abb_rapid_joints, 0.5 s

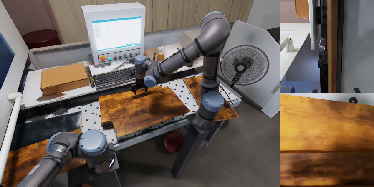R joints -36 -105 -121 -45 90 53, 394 -44 164, 0 0 -100, 1 -100 0, 88. L joints 65 -154 -125 -82 51 270, 27 669 4, 97 24 2, 2 -1 -100, 44. Camera -390 272 978, 67 -27 -70, -37 -93 0
T_ROB_R: MoveAbsJ [-36.4,-104.5,-121.0,-44.7,90.0,52.5], vmax, fine, tool0;
T_ROB_R: g_MoveTo 87.6;
T_ROB_L: MoveAbsJ [65.2,-153.7,-125.1,-82.4,51.2,269.9], vmax, fine, tool0;
T_ROB_L: g_MoveTo 43.8;

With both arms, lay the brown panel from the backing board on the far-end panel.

T_ROB_L: MoveAbsJ [56.9,-152.0,-130.1,-77.0,43.2,269.1], vmax, fine, tool0;
T_ROB_L: g_MoveTo 4.0;
